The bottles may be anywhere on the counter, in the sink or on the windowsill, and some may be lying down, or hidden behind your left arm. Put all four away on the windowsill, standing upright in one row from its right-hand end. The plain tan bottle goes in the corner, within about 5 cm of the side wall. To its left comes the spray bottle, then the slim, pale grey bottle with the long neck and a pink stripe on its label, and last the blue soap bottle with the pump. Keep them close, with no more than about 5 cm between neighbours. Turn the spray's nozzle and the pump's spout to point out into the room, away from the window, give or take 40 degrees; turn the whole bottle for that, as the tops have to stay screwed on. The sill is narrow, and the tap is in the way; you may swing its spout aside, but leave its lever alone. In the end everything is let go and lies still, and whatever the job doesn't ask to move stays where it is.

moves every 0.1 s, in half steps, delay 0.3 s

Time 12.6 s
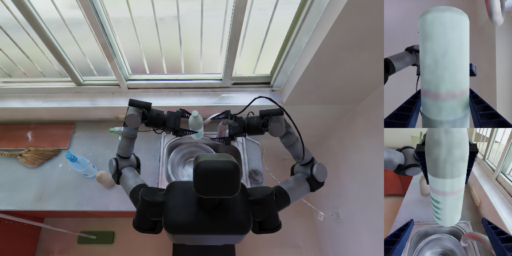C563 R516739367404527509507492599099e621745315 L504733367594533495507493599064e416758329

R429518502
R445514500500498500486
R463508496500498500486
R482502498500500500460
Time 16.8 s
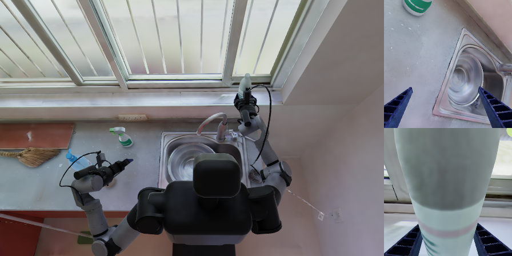C563 R574787452501526597600496500064e595772323 L405797342527575561577446532100e407770248

R503500509503506501490 L409520434508510542500
R497496503 L410520436508510542500
R496494501 L422516447509508537500
R499494503 L433514454507506532500
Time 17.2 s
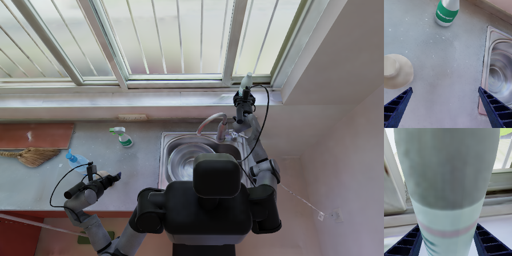C563 R576790458512524596599500488064e584774327 L386802329509575565594471520100e416770237

R499494503 L455508467504504522500
R498494501 L469506477502500512500
R498496501 L486502490500500506500
L494502496
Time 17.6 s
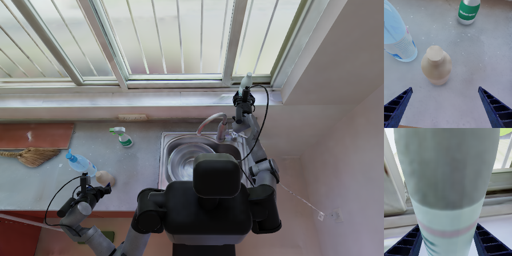C563 R576790458513524596599500487064e583775327 L371805319495572569599496512100e422771233

hold
hold
hold
R500508500 L498508505
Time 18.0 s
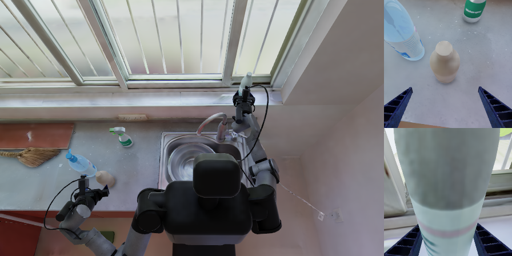C563 R576790458513523596599500487064e583775327 L368806317492571570599499512100e423771233

R501516502501500497490 L496516514
R503520501 L498532530
R504518499 L496544544
R504510499500500500519 L498554556
R504508499500500500519 L496558561
R504506499500500500515 L497556558
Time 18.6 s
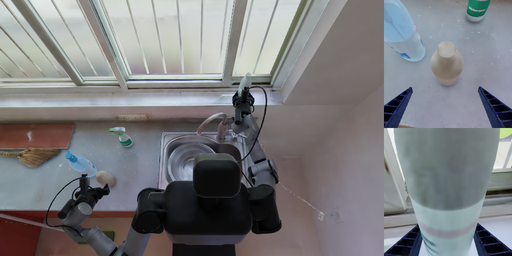C563 R575791459513522597599499487064e582775327 L367811320491572569599500513100e423773235

R504508499 L498550554
R502506487 L501536538502502499491
R501504474 L500522525502502499491
R497496450 L500512511500500500460
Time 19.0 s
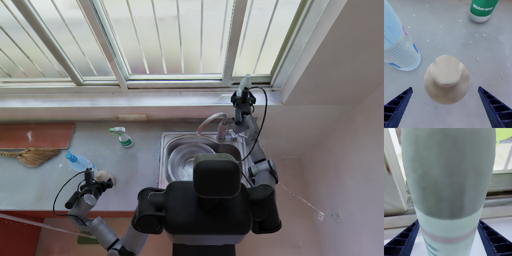C563 R575791459512521597599499488081e582776326 L365822332491571569599500512100e421778242

R495490432 L502502506500500500460
R488472413496496499500 L501500504500500500460
R483456402493490498500 L501500504500502500460
R474432409492480494507 L501500504500502500460
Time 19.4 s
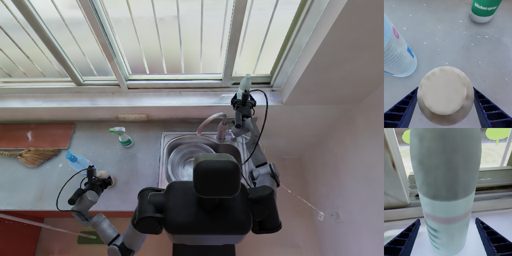C563 R575790450513521597599499487081e587779320 L365826336492571570599500512073e420780246

R469420418487472494507 L501500504500500500460
R460410429487466492508 L501482502
R454412436488462489505 L503464501
R445414441490460489507 L505434507503504501490
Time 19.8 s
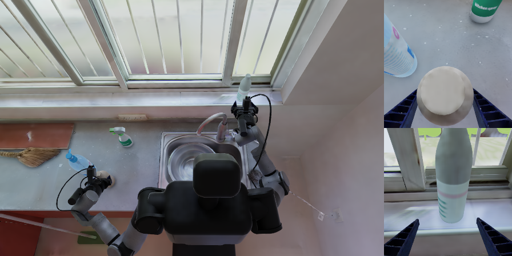C563 R570781433503529596600497498085e597779313 L365826336492571570599500512073e420780246

R441418440492458488505 L513416512502506499490
R436422440493456487507 L543410532503516497490
R436424438493456487505 L574412546504528494490
R433428435496452489505 L592420557506534492490
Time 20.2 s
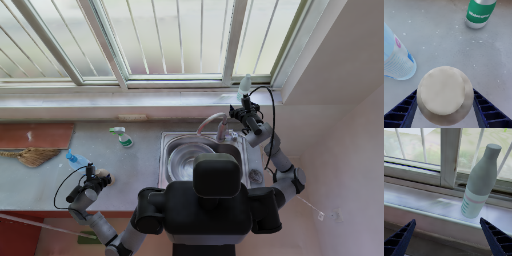C563 R557762417474540588594491532096e611764316 L368816337495571570599498510073e416777246

R429430432499450490500 L598426561506534492490
R432436428497450492500 L603434559505536490490
R434436426499448492500 L607436558507538489490
R436438425502448493500 L608436555507536491490
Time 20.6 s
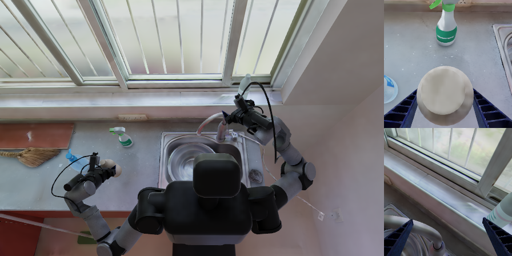C563 R543748404451545574578487561102e615752320 L383801346512569571599492491073e409773249

R435438423503446497500 L610436554508538493490
R444448431502452499500 L612436552510538492490
R453456440502458499500 L612434547509538490490
R468470458502470499500 L613432543510538492490
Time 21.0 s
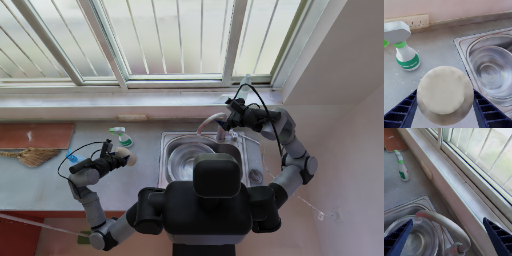C563 R528735387428549549547483587102e613743325 L406788358536565567592486464073e402770260

R481482475500482500500 L610430542510536492490
R492494488498492501500 L611428537511536494490
L611426533511534494490
L612422529511534494490
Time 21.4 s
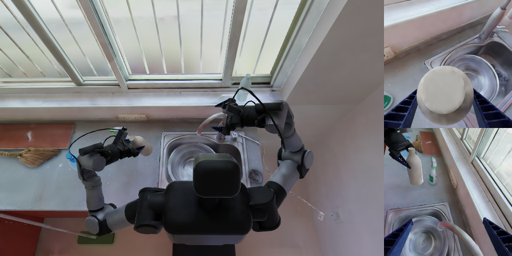C563 R519727375417548528521481596102e609739331 L433773368560557556575484436073e396766277

L609422527511534496490
L608420524514530497490
L608418519514530497490
L607416515514530497490
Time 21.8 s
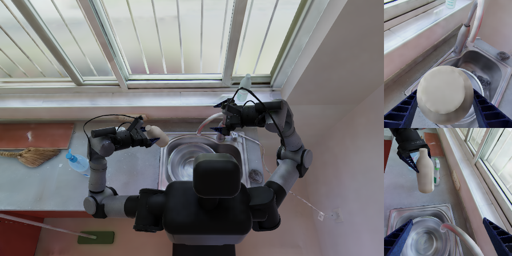C563 R518726375417548527520481596102e608739331 L456758374574551543556487418073e395759295

L605416514514526497490
L605414510515524499490e536442585
L606414507515524499490e547440585
L593426505511520500490
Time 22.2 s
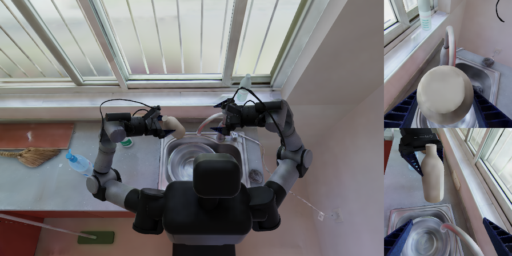C563 R518726375416548527520482596102e608739331 L478742377583547531538495408073e399750314

L580434504511516500490
L554454502509510501490
L534468501504506501490
L515484501
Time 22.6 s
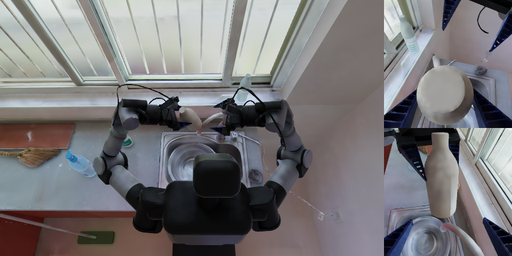C563 R518726375417548527520482596102e608739331 L496728378586545523525502403073e407741328

L505492502
hold
hold
hold
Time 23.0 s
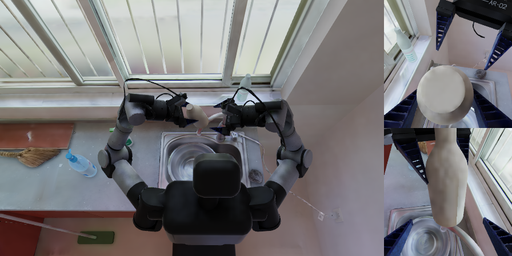C563 R518726375417548527520482596102e608739331 L502723378587545521521505402073e412736333

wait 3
R491508503
R481516507
R462526513
R447534519
R438536517
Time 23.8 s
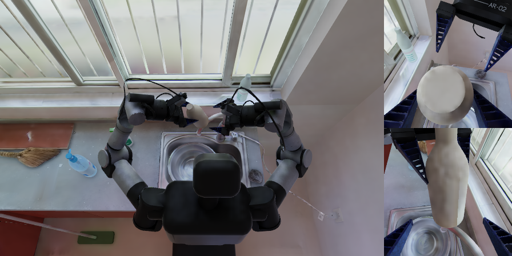C563 R517728375417548527520482596102e607739332 L502723379587545521521505402073e412736333

R438534516
R453524510500500500487
R468516507500500500487
R485504505500500500460
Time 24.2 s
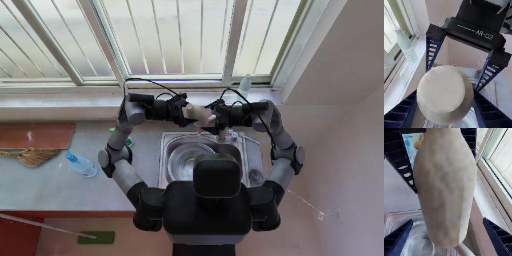C563 R505736380417548527520482596102e602743335 L502723379587545521521505402073e412736333

R496500501500500500460
R501496502500500500460
R500496500500500500460
R499498498500500500460
